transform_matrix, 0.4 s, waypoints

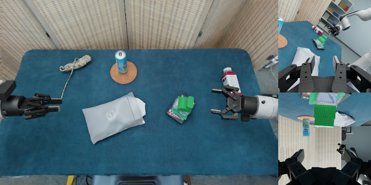R 460 -305 187, 20 96 -20, -98 20 0, 85. L 395 316 263, 14 -96 -26, -78 -27 56, 40. Camera 199 -2 858, 39 1 -92, 3 -100 0
right matrix: -0.039 -0.979 0.200 0.460 -0.196 0.203 0.959 -0.305 -0.980 -0.002 -0.199 0.187; gripper: 0.085
left matrix: 0.604 -0.784 0.142 0.395 -0.123 -0.268 -0.956 0.316 0.788 0.559 -0.258 0.263; gripper: 0.040

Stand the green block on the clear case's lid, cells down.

right matrix: -0.039 -0.979 0.199 0.459 -0.195 0.203 0.960 -0.307 -0.980 -0.001 -0.199 0.191
